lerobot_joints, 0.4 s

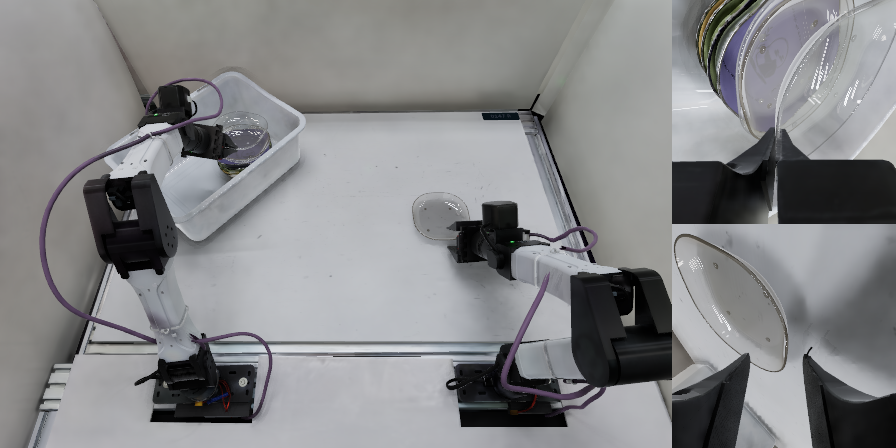R joints 6 80 29 -1 2 92, 320 -242 41, 61 3 -79, -79 -4 -61, 38. L joints 6 120 100 -35 10 -74, 529 297 133, 57 -12 -81, 79 -18 58, 3. Camera -124 22 856, 51 2 -86, 0 -100 -2
{"right_j1.pos": 5.7, "right_j2.pos": 80.4, "right_j3.pos": 28.5, "right_j4.pos": -0.6, "right_j5.pos": 1.6, "right_j6.pos": 92.5, "right_grip.pos": 46, "left_j1.pos": 6.0, "left_j2.pos": 119.9, "left_j3.pos": 99.5, "left_j4.pos": -35.4, "left_j5.pos": 10.3, "left_j6.pos": -74.1, "left_grip.pos": 4}

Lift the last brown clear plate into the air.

{"right_j1.pos": 5.8, "right_j2.pos": 85.9, "right_j3.pos": 28.9, "right_j4.pos": 5.3, "right_j5.pos": 1.0, "right_j6.pos": 92.3, "right_grip.pos": 46, "left_j1.pos": 6.4, "left_j2.pos": 121.9, "left_j3.pos": 99.2, "left_j4.pos": -34.8, "left_j5.pos": 12.0, "left_j6.pos": -72.8, "left_grip.pos": 0}
